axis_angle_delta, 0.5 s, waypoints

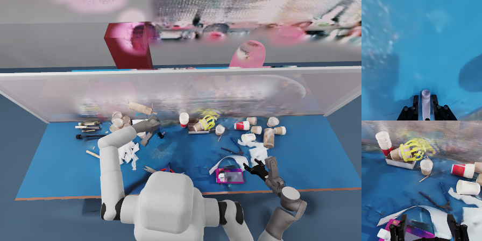R 258 -441 261, 75 32 -58, 37 -93 -3, 70. L 513 144 13, 8 -7 -99, 62 79 -1, 22. Camera 5 -42 1180, 49 2 -87, 4 -100 0

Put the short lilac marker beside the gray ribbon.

left position: 0.0 0.0 1.7; rotation: 0.70 0.11 -0.71 0.1; gripper: 0.0
